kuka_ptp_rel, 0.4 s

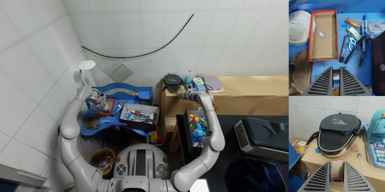R joints 33 -61 -76 -70 79 -67 11, 757 -386 181, 73 18 -66, 24 -97 1, 35. L joints -70 34 145 -60 -163 78 31, 589 313 117, 24 0 -97, -3 -100 0, 18. Camera -73 -59 1041, 69 2 -73, 0 -100 -2

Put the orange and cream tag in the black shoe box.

R: PTP_REL {A1 4.22, A2 -1.76, A3 -2.30, A4 -1.72, A5 2.04, A6 -2.33, A7 -0.15}
R: GRIP(29.7)
L: GRIP(11.9)
